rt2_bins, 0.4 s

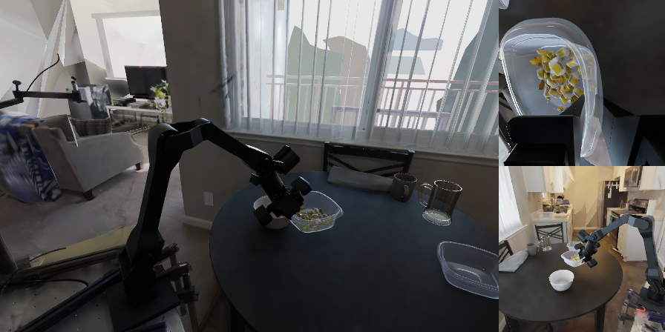R 459 -25 145, 50 -11 -86, -84 19 -51, 11. Camera -36 -511 617, 52 75 -41, 83 -56 0

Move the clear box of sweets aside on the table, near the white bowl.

0 89 137 118 128 130 120 228
